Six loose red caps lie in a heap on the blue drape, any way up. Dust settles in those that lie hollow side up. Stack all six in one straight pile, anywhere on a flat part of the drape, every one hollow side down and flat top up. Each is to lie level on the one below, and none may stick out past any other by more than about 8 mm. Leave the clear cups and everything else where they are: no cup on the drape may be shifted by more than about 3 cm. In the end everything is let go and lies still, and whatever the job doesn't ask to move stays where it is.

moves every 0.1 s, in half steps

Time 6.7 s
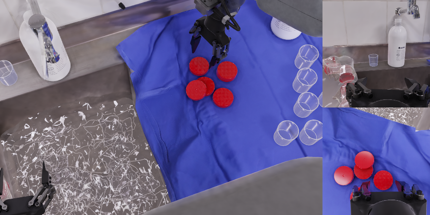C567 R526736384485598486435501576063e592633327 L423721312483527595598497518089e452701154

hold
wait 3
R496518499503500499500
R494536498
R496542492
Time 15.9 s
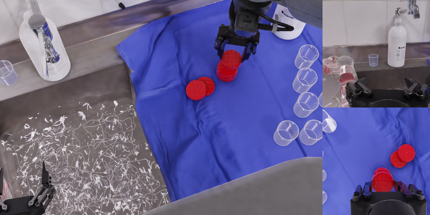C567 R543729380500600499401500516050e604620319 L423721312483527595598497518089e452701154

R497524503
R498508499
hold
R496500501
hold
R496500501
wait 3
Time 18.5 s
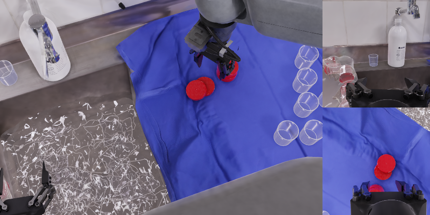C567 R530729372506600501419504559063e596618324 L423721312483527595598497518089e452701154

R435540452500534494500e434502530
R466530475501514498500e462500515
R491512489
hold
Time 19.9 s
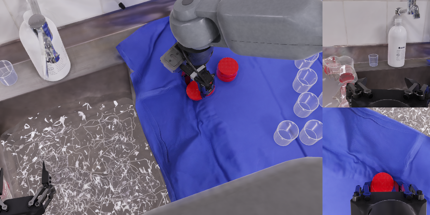C567 R522742366509600500429506570052e586622328 L423721312483527595598497518089e452701154

R501500503500500500460
R502500501500500500460
R502500501500500500460
R501500503500500500460
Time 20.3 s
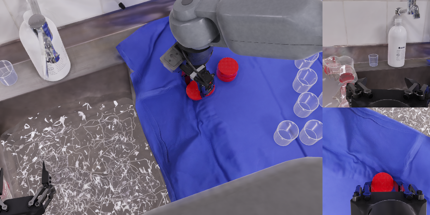C567 R522742366509600500429506570051e587622328 L423721312483527595598497518089e452701154

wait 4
R511468505499502502490
R521436513496504505490
R547424538492514520490
R572430558486522531490
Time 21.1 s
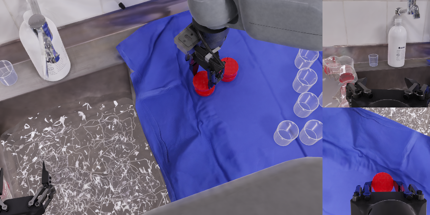C567 R528732369500600494431505573051e594620324 L423721312483527595598497518089e452701154

R596452570486526531490
R592466567487524527490
R565494546493516517490
R542516532498510508490e508502496
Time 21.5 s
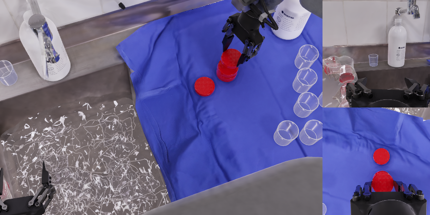C567 R544728380483598488441500581051e606623318 L423721312483527595598497518089e452701154

R512516508e496496501
R507504504
R495496503
R495498503
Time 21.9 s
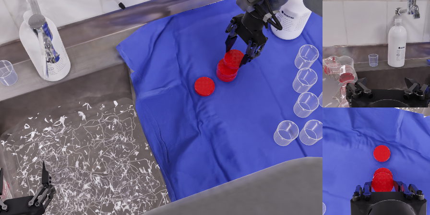C567 R546729380483598487441501581051e606622318 L423721312483527595598497518089e452701154

R496498501
R496498501
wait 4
R489514495500500500506
R480526490
R486532485
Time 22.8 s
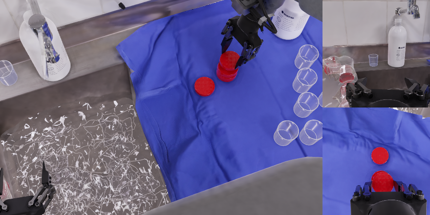C567 R543731380482598488442499581052e605623319 L423721312483527595598497518089e452701154

R495528490
R501516496498500499514
R503508499498500499512
R502502501500502500509
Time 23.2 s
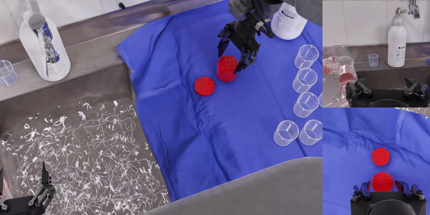C567 R542734379482598487441500581062e604624320 L423721312483527595598497518089e452701154

hold
hold
hold
R490484493
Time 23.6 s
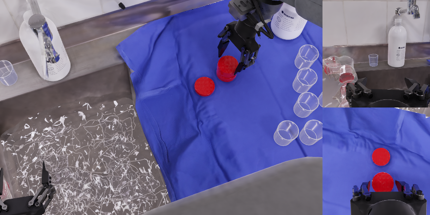C567 R542734379483598487442500581063e604624320 L423721312483527595598497518089e452701154

R478466485
R451482468498498499500
R432508456
R438530456
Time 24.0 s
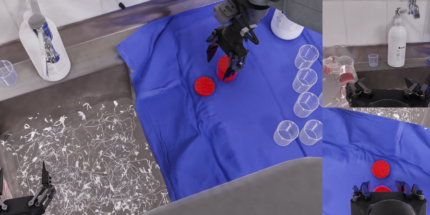C567 R533733373483598487442501582063e603622320 L423721312483527595598497518089e452701154

R455534463498498499500
R479522481
R490508491
hold
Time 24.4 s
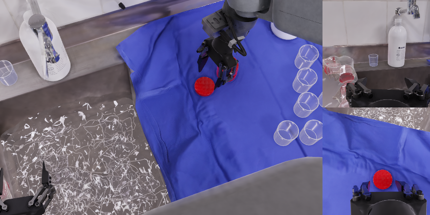C567 R529736370483598486442502581063e601623322 L423721312483527595598497518089e452701154

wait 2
R494518498503500499500
R493536496504500499500
R497540491
R500536492
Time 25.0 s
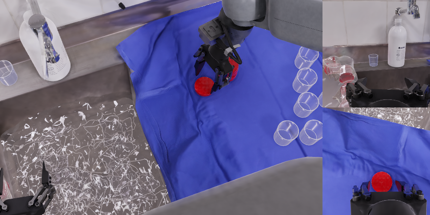C567 R528741370483598488442500582063e600625322 L423721312483527595598497518089e452701154

R501522496
R503512499
R504506501501498498460
R504504501501498498460
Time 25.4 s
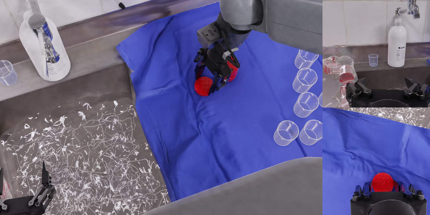C567 R527744369484598488442500581052e599626323 L423721312483527595598497518089e452701154

R504502501500500500460
R504502501500500500460
R504502501500500500460
R504502501500500500460
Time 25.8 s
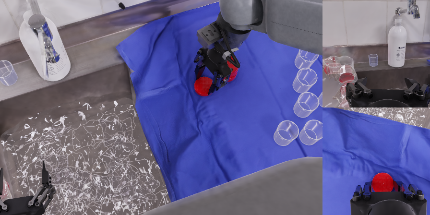C567 R527744369484598488441500581051e599626323 L423721312483527595598497518089e452701154

hold
hold
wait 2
R502484501
R502468501
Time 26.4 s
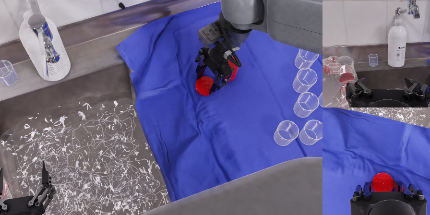C567 R528743369484598488442501581051e600625323 L423721312483527595598497518089e452701154

R499430502
R497402501
R505382516
R519378525
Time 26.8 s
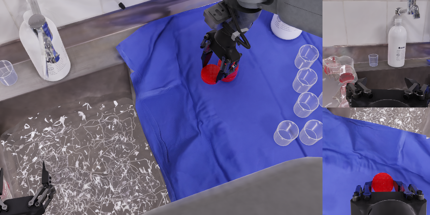C567 R530728369485598487441502581051e603620320 L423721312483527595598497518089e452701154

R549404545
R571432560501502504490
R567500553
R547550538
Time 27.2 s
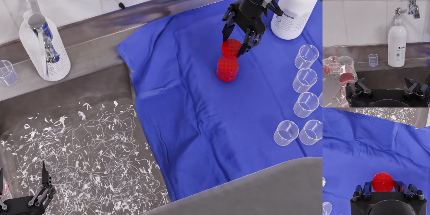C567 R543717380483598488442500581051e606618317 L423721312483527595598497518089e452701154

R524568510e488508511
R508556500e486500510
R496526499
R494506498
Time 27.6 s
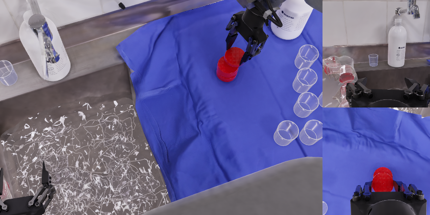C567 R545727381483598487442501582051e605619318 L423721312483527595598497518089e452701154

R494498500
R494496500
R494496498
R494496498
R496498499
R496498499
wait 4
R489512495500500500506
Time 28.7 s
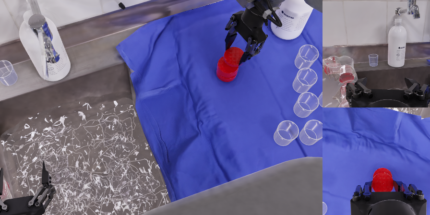C567 R545727381483598487442501581051e605619318 L423721312483527595598497518089e452701154

R480524490
R483530488
R492528491
R499518496500500500514
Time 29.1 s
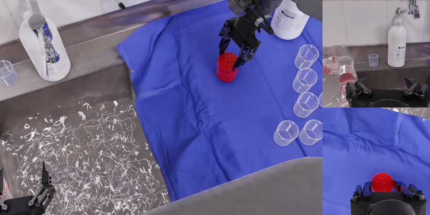C567 R541731379483598487442500581052e603620320 L423721312483527595598497518089e452701154

R503510499501500498513
R504504499501500498510
R504504499
R504504499
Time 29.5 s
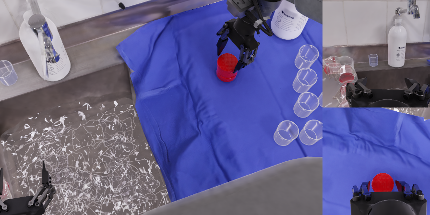C567 R541732379483598487442500581063e603621320 L423721312483527595598497518089e452701154

R504504501
R504502501
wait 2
R504474501
R506448502
R502420507501500503509
R500408506501500503509
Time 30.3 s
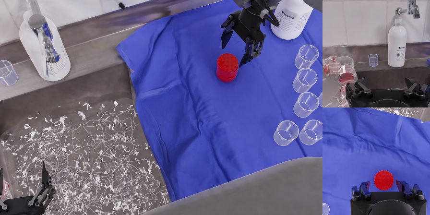C567 R543724379484598487442501581066e605618318 L423721312483527595598497518089e452701154

R498416508501500503510
R496432507501500503505e499464489
R499462504e495472494
R503484503
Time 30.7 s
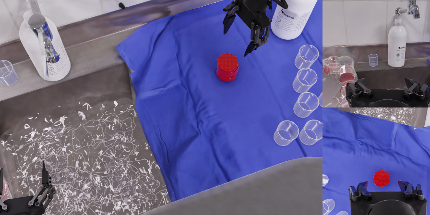C567 R543711380483598488442500581075e605612316 L423721312483527595598497518089e452701154

R500496500
hold
R496498499
R496498499
hold
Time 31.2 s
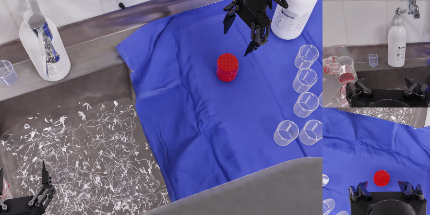C567 R543711380483598488442500581075e605612316 L423721312483527595598497518089e452701154

hold
hold
hold
hold
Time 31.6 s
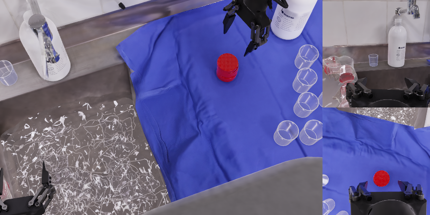C567 R543711380483598488442500581075e605612316 L423721312483527595598497518089e452701154

hold
hold
hold
hold
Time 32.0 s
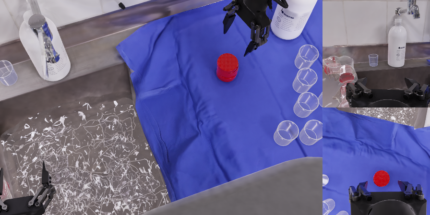C567 R543711380483598488442500581075e605612316 L423721312483527595598497518089e452701154

hold
hold
hold
hold
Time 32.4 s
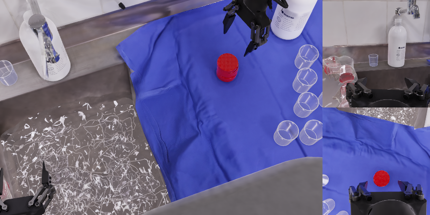C567 R543711380483598488442500581075e605612316 L423721312483527595598497518089e452701154

done
